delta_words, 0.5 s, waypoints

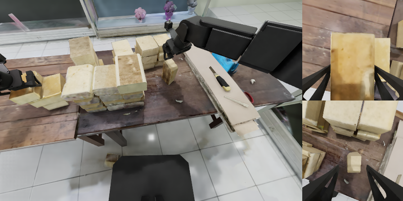R 107 370 476, -21 93 31, 83 0 56, 70. L -533 412 300, -14 93 35, 92 -1 39, 98. Base. Camera 545, 2 86 51, 100 -2 0

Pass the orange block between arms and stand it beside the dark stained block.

R right 0 open 1 L down 4 near 2 tipaway 0 close 11 B500500500
